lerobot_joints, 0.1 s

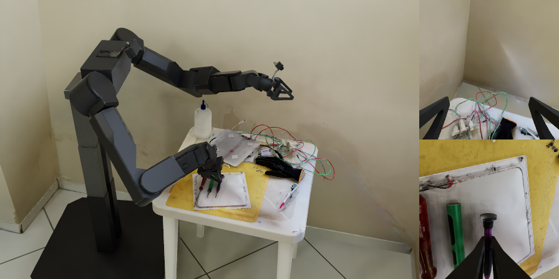R joints -41 32 67 -95 -22 24 65, 430 -98 45, 41 13 -90, 91 -10 40, 9. L joints 53 -17 -39 76 47 36 -36, 693 167 303, 94 -9 -33, 0 -97 26, 99. Camera 550 -1547 1232, -9 82 -56, 99 11 0
{"right_j1.pos": -41.2, "right_j2.pos": 32.0, "right_j3.pos": 67.4, "right_j4.pos": -95.2, "right_j5.pos": -22.1, "right_j6.pos": 23.8, "right_j7.pos": 65.0, "right_grip.pos": 9, "left_j1.pos": 53.0, "left_j2.pos": -17.3, "left_j3.pos": -38.7, "left_j4.pos": 76.5, "left_j5.pos": 46.9, "left_j6.pos": 35.8, "left_j7.pos": -35.9, "left_grip.pos": 99}

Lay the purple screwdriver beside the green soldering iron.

{"right_j1.pos": -40.6, "right_j2.pos": 32.0, "right_j3.pos": 67.5, "right_j4.pos": -94.6, "right_j5.pos": -21.2, "right_j6.pos": 23.5, "right_j7.pos": 63.9, "right_grip.pos": 0, "left_j1.pos": 53.0, "left_j2.pos": -17.3, "left_j3.pos": -38.7, "left_j4.pos": 76.5, "left_j5.pos": 46.9, "left_j6.pos": 35.8, "left_j7.pos": -35.9, "left_grip.pos": 99}
